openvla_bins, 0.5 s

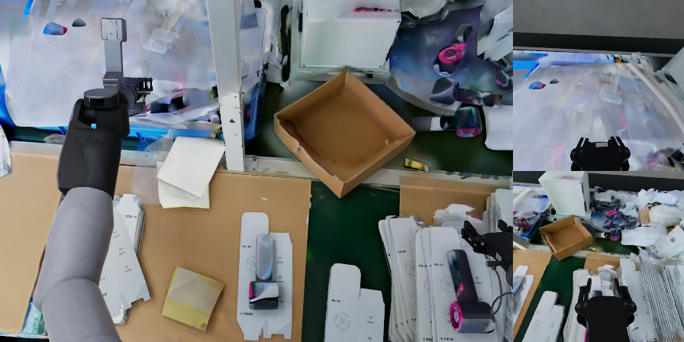R 417 103 926, -1 -37 93, 100 -2 0, 54. L -269 -210 1156, 1 -40 92, 100 1 0, 28. Camera 1052, 0 -39 -92

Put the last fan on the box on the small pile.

128 128 128 128 128 128 198 119 168 90 128 123 119 0
